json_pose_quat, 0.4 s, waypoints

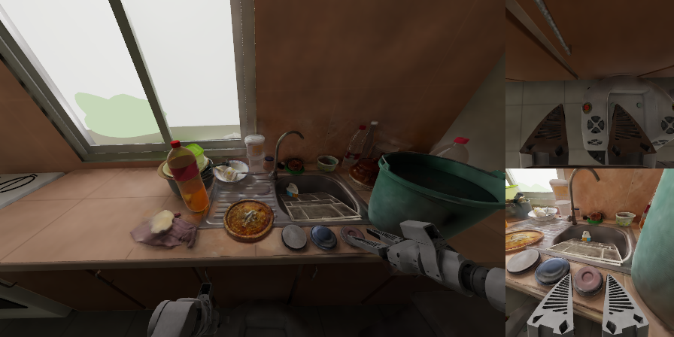R 363 -352 49, 76 24 -61, 31 -95 1, 80. L 198 228 -303, 17 1 -98, 0 -100 0, 119. Base. Camera 50 28 556, 84 4 -55, 2 -100 -3
{"right": {"position": [0.363, -0.352, 0.049], "rotation": [0.065, -0.886, -0.141, -0.437], "gripper": 0.080}, "left": {"position": [0.198, 0.228, -0.303], "rotation": [0.002, -0.996, -0.001, -0.087], "gripper": 0.119}, "base": [0.000, 0.000, 0.000]}

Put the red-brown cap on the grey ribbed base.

{"right": {"position": [0.338, -0.360, 0.097], "rotation": [0.068, -0.889, -0.141, -0.431], "gripper": 0.081}, "left": {"position": [0.198, 0.228, -0.304], "rotation": [-0.001, -0.996, -0.001, -0.094]}}
